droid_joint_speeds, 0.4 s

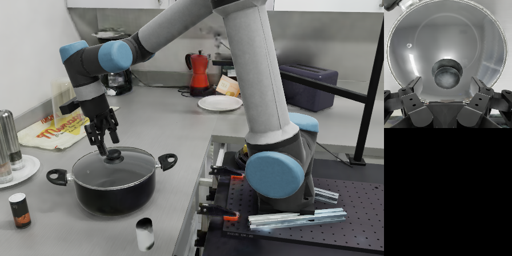R joints -196 -72 106 -109 -94 -15, 505 -20 173, -26 0 -97, 0 -100 0, 75. Camera 98 818 622, 18 -90 -40, -98 -19 0

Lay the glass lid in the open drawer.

[0.00, 0.00, 0.00, -0.01, 0.00, 0.00, 0.12]
